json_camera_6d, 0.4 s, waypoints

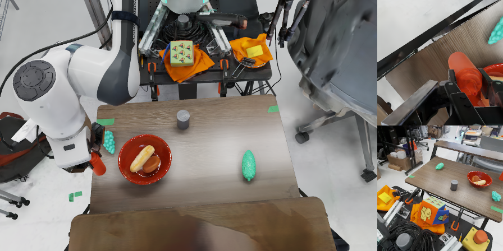R -253 89 755, -2 48 88, 45 -78 43, 33. Camera 862, 0 -45 -89
{"arm": {"position": [-0.253, 0.089, 0.755], "rotation": [-0.891, -0.407, 0.200, 0.453, -0.779, 0.434], "gripper": 0.033}}

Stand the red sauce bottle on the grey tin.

{"arm": {"position": [-0.173, -0.008, 0.757], "rotation": [-0.896, -0.399, 0.197, 0.445, -0.802, 0.399], "gripper": 0.000}}
